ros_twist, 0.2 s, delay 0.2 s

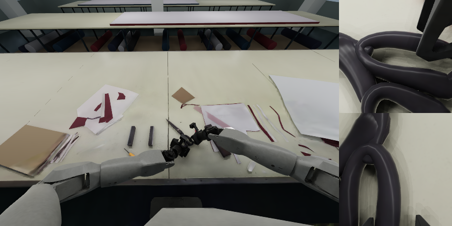R 513 -100 21, 22 47 -85, 65 -72 -23, 29. L 475 -33 21, 64 -49 -59, -61 -79 -1, 85. Base. Head 0 51. Camera 158 60 772, 63 0 -78, 0 -100 0

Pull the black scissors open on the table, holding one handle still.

right_twist: {linear: {x: 0.000, y: -0.002, z: -0.006}, angular: {x: -0.03, y: -0.01, z: 0.02}}
right_gripper: {position: 0.014}
left_twist: {linear: {x: 0.002, y: -0.004, z: 0.002}, angular: {x: -0.03, y: -0.01, z: 0.00}}
left_gripper: {position: 0.070}
cmd_vel: {linear: {x: 0.000, y: 0.000}, angular: {z: 0.00}}
head: {pan: 0.00, tilt: 0.00}
